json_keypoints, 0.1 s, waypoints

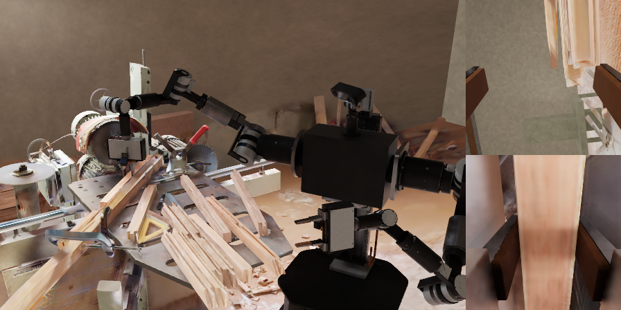R 506 -761 36, 1 1 -100, 33 -94 0, 28. L 701 48 96, 72 -70 -2, 6 9 -99, 65. Base. Head -35 31. Camera 1918 507 808, -82 -46 -34, -49 87 0
{"right": {"points": [504.9, -761.8, 156.3, 498.2, -738.2, 36.5, 514.1, -783.5, 36.2]}, "left": {"points": [615.4, 131.5, 98.7, 703.8, 51.7, 53.8, 699.1, 44.1, 138.1]}, "base": [0.0, 0.0, 0.000], "head": [-0.618, 0.548]}

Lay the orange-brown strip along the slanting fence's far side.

{"right": {"points": [505.9, -760.8, 155.8, 500.9, -745.5, 35.7, 511.2, -776.2, 35.8]}, "left": {"points": [615.7, 130.4, 97.9, 704.1, 50.7, 53.3, 699.8, 43.5, 137.0]}, "head": [-0.615, 0.548]}
